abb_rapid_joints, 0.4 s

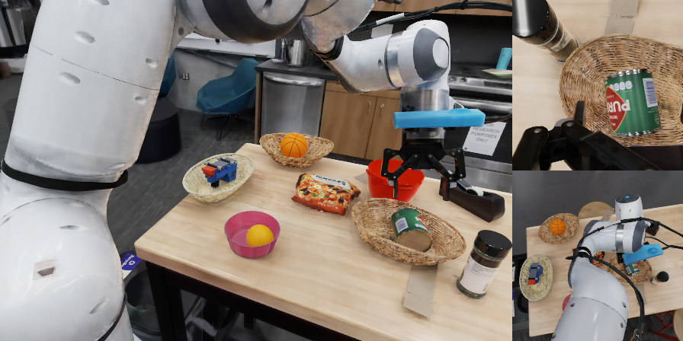R joints -24 24 2 -92 -22 103 -28, 535 -312 119, -35 -25 -90, -27 95 -16, 88. Camera -99 -320 482, 73 47 -49, 55 -84 2
MoveAbsJ [-24.1,24.1,2.2,-92.5,-21.6,103.0,-27.9], vmax, fine, tool0;
g_MoveTo 88.2;

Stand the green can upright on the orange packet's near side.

MoveAbsJ [-15.9,42.0,1.0,-69.1,-30.1,84.3,-26.1], vmax, fine, tool0;
g_MoveTo 88.0;
